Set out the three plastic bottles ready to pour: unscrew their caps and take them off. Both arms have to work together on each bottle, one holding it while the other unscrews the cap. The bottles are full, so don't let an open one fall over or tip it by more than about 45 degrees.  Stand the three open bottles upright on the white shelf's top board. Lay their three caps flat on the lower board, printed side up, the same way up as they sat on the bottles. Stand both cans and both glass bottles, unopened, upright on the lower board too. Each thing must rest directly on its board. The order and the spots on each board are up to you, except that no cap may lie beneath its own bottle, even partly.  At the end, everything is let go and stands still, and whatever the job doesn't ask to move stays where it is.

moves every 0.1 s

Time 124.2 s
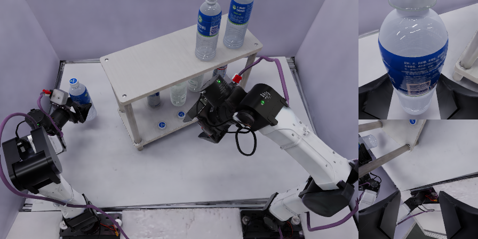C558 R509662342469583546569553450057 L409701396545503589589501455056

L522462473512503509490
R499500500499501500500 L523462474513503509490
L523466472512503509490
R499500500498501500500 L528471464510504508490
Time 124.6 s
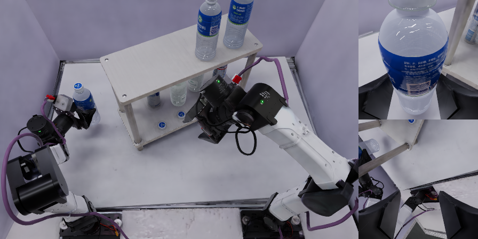C558 R508663342469584545569552449057 L416697387547504588588504453056

L523472473511504507490
L523471474511505507490
R500501499498501500500 L524474473510506506490
L529477466509507506490
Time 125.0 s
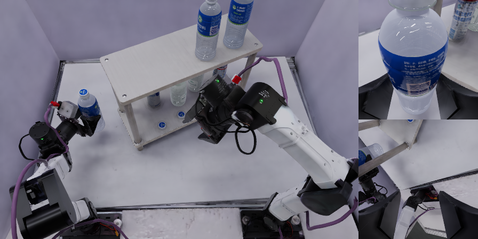C558 R508663341469585544568552448057 L422694378549504587587504451056

L533475464510508506490
R500501499498501500500 L534476463510509506490
L531480467509508505490
R500501499497502500500 L532484466508509504490
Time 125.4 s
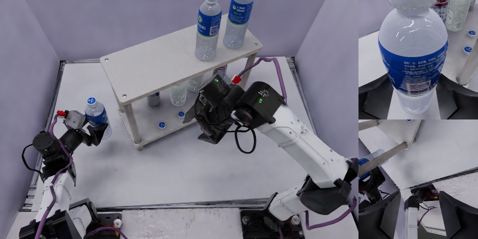C558 R508663341470585542568551447057 L432689367554503584584508446056

R500501498497502500500 L532486467507509504490
R500501498497501500500 L529488470507508503490
R500501498497501500500 L530486471508507504490
R500501498 L531486473508506504490
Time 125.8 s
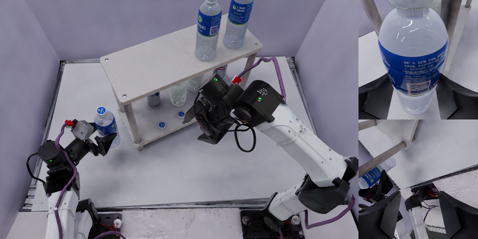C558 R508663341470586541567549444057 L442688357561502579579509439056

R500501498498501499500 L529486476508505504490
R500501498497501499500 L530484479510505504490
R499501497497502499500 L530482482511503504490
R499501498 L521482491511501504490
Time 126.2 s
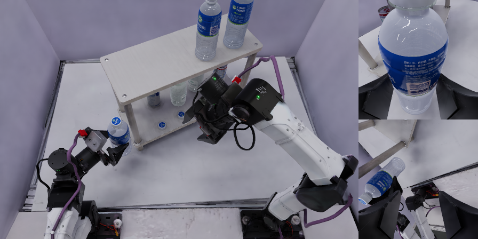C558 R508663341471587539566548442057 L454687348569503572571512431056

R500502497497501500500 L521477495514500503490
R500501498497501500500 L522470500517499502490
R499501497496501500500 L529462506521498501490
R499501497496502499500 L538457507524500499490
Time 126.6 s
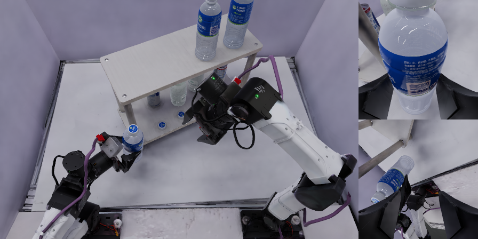C558 R508663340472589537566546440057 L465691344575509566564515425056

R500502497496502499500 L537457515525496497490
R500502497496502499500 L535453521528492494490
R500502497497501499500 L524447522529491490490
R500501497497501500500 L524448521528491487490
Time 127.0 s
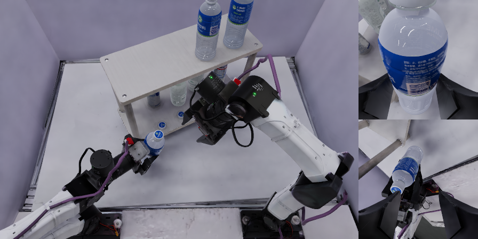C558 R507664340473590534565543437057 L478697344575517563559524423056

R500501497 L526452520526492486490
R500501497498501500500 L522447518526492484490
R500501498498501499500 L528452513524495484490
R500501498498501499500 L526454513522495484490
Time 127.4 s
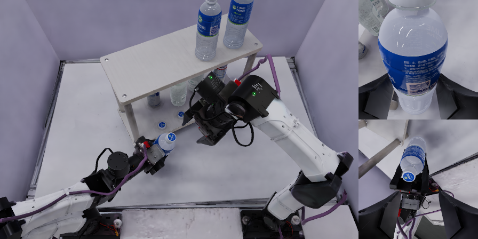C558 R508664339473591533564542436057 L484702347573519566559531426056

L523451514522495483490
R500502498498501499500 L523453513520495483490
R500501498 L521448513520495482490
R500501498498501500500 L521446513520495481490
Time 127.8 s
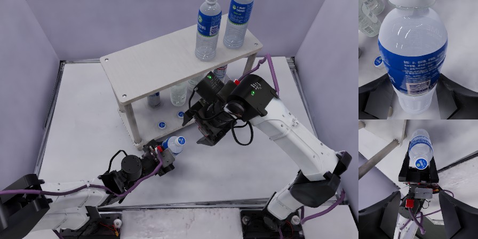C558 R508664339474591531564540434057 L490709348570521568558538428056

L521444512519496481490
L520440513519496479490
R499500499499500500500 L519437514518497478490
R499500499 L519435514518497478490
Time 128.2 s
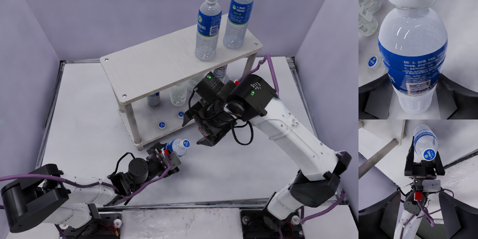C558 R508664338474592531563540433057 L493713348568522570558542430056

R499500499499500500500 L519435513517497478490
R500501499 L520436512517497478490
R500500499499501500500 L520439511516498479490
L518440511516498479490
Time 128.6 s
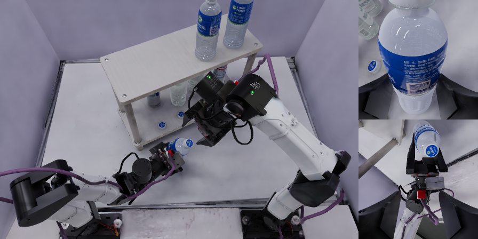C558 R508664338474592530563539433057 L495713349567521571559544432056

L515439510515498479490
L513438510515499478490
L513437509515499478490
L513437509514499478490
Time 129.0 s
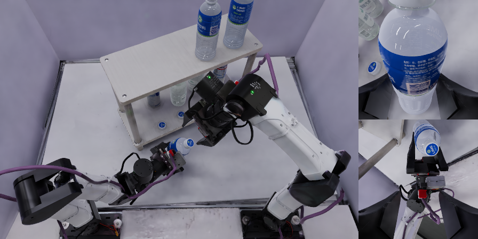C558 R508664338475592530562539432057 L496713350567519572559545433056

L512439509514499479490
L511442508513499480490
L509448505512500481490
L506456503510500484490
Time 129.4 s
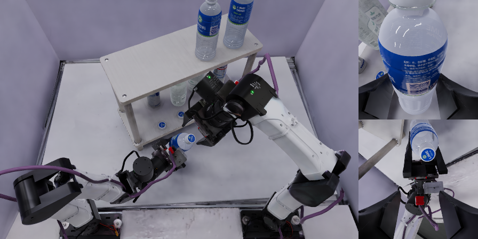C558 R508664338475592530562539432057 L498706352567511573563544436056

L504464501508500486490
L504470501507501488490
L503476501505501490490
L502483500504501493490
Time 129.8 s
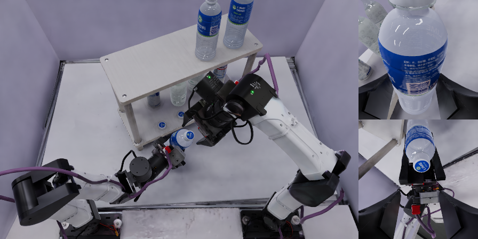C558 R508664338475592530562539432057 L498700352568502574566542438056

L501489500502501495490
L501494500
hold
hold
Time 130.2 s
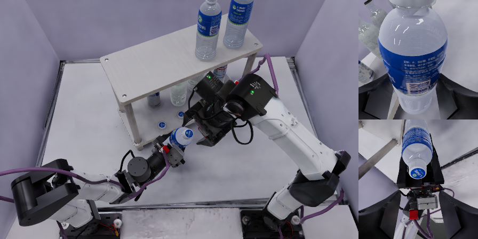C558 R508664338475592530562539432057 L499697352568497574568541439056

L500503499
L500504499
L501504499
L501504499
L501504499
L500504499
L500504500
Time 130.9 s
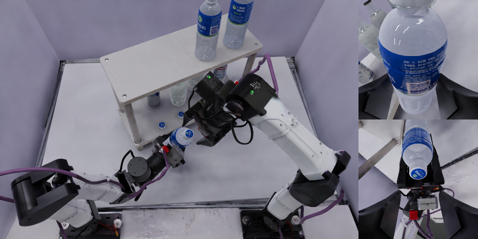C558 R508664338475592530562539432057 L499697352568497573568541439056

L500504500
R497508503 L500504500
R494514505 L500504499
R492518507 L500504500
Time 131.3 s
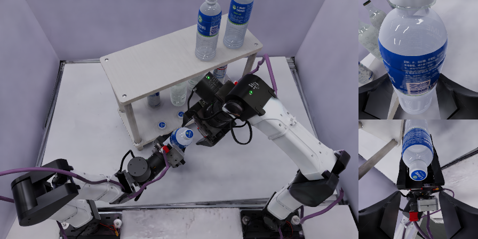C558 R507666338475592529563538432057 L499697352568497573568541438056

R492518508 L499504500
R492515508 L499503500
R493513507 L499503500
R495513506 L500503500
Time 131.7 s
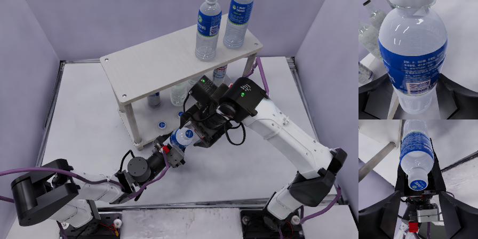C558 R506670340476593529563537432057 L499697352568497573568540438056

R495511506 L499503500
R496510505 L500503500
R496510505 L499503500
R498508504 L499502500
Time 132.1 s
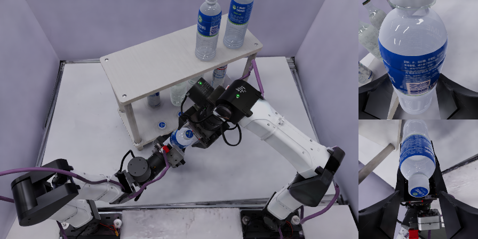C558 R505673341476593528563537432057 L499697352568498573567540438056

R499504503 L499502500
R500501503
hold
hold
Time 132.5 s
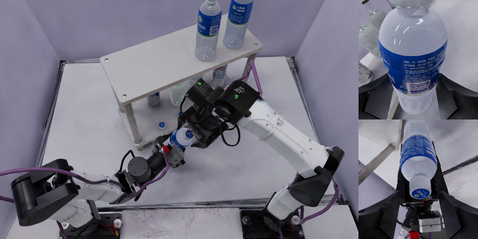C558 R504674341476593529563537432057 L499697352568498573567541438056

hold
R502500501501500501460
R503499501501499501460
R503498501501499501460
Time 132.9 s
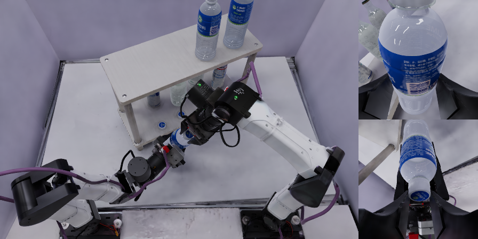C558 R504675341475593528563538432028 L499697352568498573567541438056

R502499501501500501473
R502499501507479493473
R502498501513458486473
R502498501519439480490
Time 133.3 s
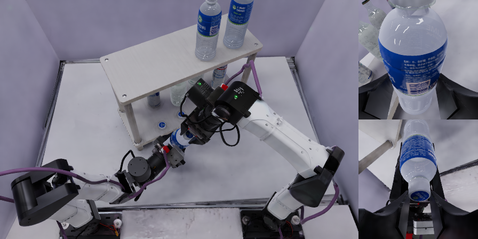C558 R504675341474592529571538441028 L499697352568498573567541438056

R502498501522428476490
R503499502524423475490
R502499501524421474490 L501502499
R502499502525420474490 L501502499
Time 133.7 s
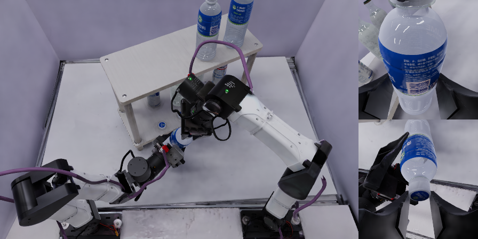C558 R505675342474592529597525505028 L499697352568497574568540439056

R501499502525420474490 L501502499
R500499502524420474490 L500502500
R499499502524421474490 L500502500
R497500502523421474490 L500502500
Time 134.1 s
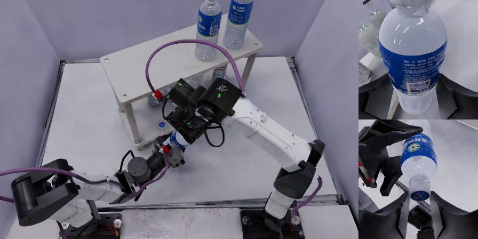C558 R507674342474592530561492578028 L499697352568498573568540438056

R496501503523421474490
R497496502517441481490
R498492500510462487490
R501482496506480494490
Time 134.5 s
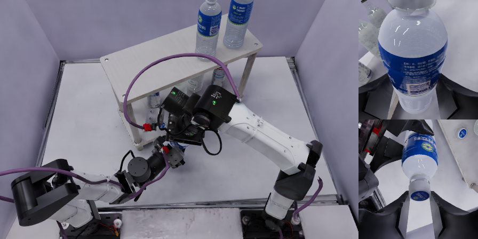C558 R507673342475592529510473596028 L499698352568499573567540438056

R503473493503489498490
R503479494502494499490
R504490495500497497490
R503502496498498495490
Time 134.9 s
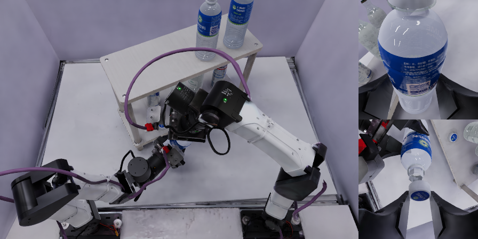C558 R507666341471591530505470595028 L499698352568499573567540438056

R501503497498498495490
R499503498499498496490
R497502499499498497490
R498502499
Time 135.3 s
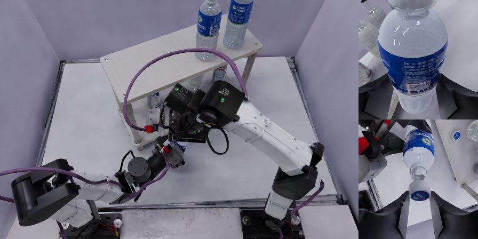C558 R507667341473592529503471596028 L499698352568499573567541438056

hold
hold
hold
hold
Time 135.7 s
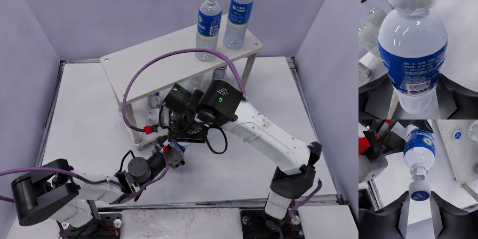C558 R507667340474592528502471596028 L499698352568499573567541438056

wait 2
R501497501501502502490 L500500493498503500490
R503493502501504503490 L499501485496507499490
R505494508501506506490 L496500477493511499490
R506496513502509509490 L492499471492513498490
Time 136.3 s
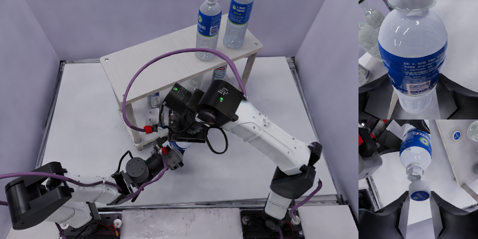C558 R507667341474592529503471596028 L498697349572500570564539434056

R508501518502512511490 L490496467489514497490
R509505521502514513490 L490498466488514498490
R508507524502514516490 L489495468486512499490
R506510527503515518490 L489492470486510500490
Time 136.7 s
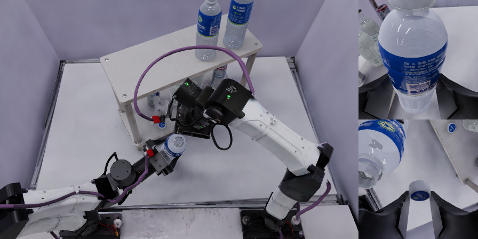C558 R512670347472590533516470594028 L495689340579497561559531425056

R506511528503514518490 L492486477486506501490
R504511528504513518490 L496477484488503501490
R502509526504512518490 L500468489490501500490
R502510524504511517490 L500459494492499498490
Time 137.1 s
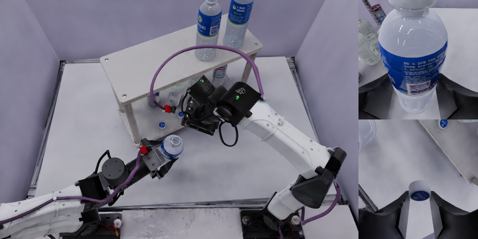C558 R517677354468587538531472591028 L493682335582502557555526420056

R503510524504510517490 L498456498493497497490
R505510524504510517490 L496453501493496497490
R502506519503508515490 L496464501494497497490
R503506518503508515490 L496464503495497498490
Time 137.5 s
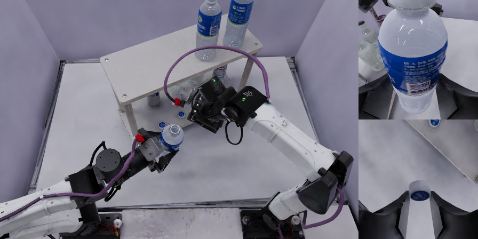C558 R520682359465584541540474588028 L494669336581501558557522421056

R503509519503508515490 L496464505495498499490
R508515520503509515490 L496457507494498499490
R506509517503508513490 L497463505495498498490
R505508517504508514490 L496462507495498497490
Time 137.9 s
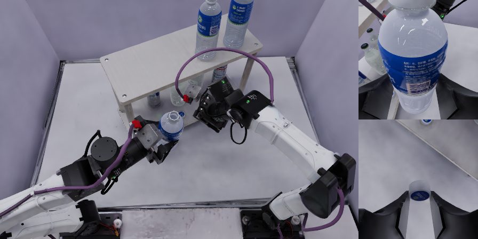C558 R524688364462581544550477584028 L493657338580501560559520422056

R505508518504508515490 L497465507495499499490
R510514519504509515490 L497461510494499500490
R507509516503508513490 L497467507495499499490
R505508517504508513490 L497465506496500498490
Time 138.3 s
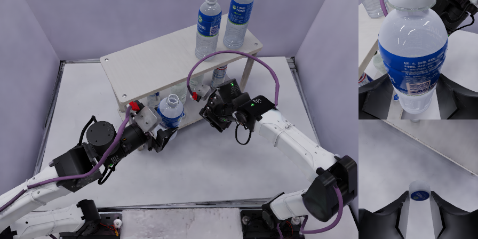C558 R529694368460578548558481579028 L493646341578503562561518423056

R504507518504508514490 L496465508495501498490
R508512520503509515490 L497460513495501499490
R507508516503508512490 L497468509496501498490
R504506516503508513490 L496468510496501497490
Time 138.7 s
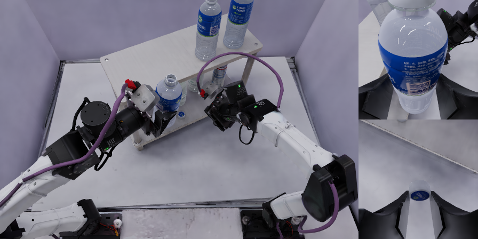C558 R532699372459576551565485575028 L492636346577503564562517424056

R503506516504508513490 L496471512495502496490
R506511518503509514490 L495466520494501496490
R506508515502508511490 L496471517495500496490
R503507517502508511490 L495473517496501495490
